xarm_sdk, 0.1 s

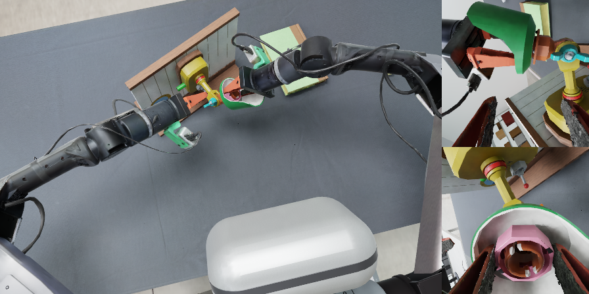R 499 -55 232, 16 66 -73, -12 -72 -68, 41. L 493 42 278, 38 -82 -43, 18 52 -83, 51. Camera 164 69 1029, 26 -7 -96, -25 -97 0
right.set_servo_cartesian([498.8, -55.0, 231.7, -136.9, -2.3, -11.4])
right.set_gripper_position(394)
left.set_servo_cartesian([492.8, 41.7, 277.7, -117.2, 20.3, -165.5])
left.set_gripper_position(484)

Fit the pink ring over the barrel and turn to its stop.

right.set_servo_cartesian([498.2, -54.4, 229.3, -137.0, -2.1, -11.3])
right.set_gripper_position(211)
left.set_servo_cartesian([492.9, 41.6, 278.0, -117.1, 20.4, -165.5])
left.set_gripper_position(478)
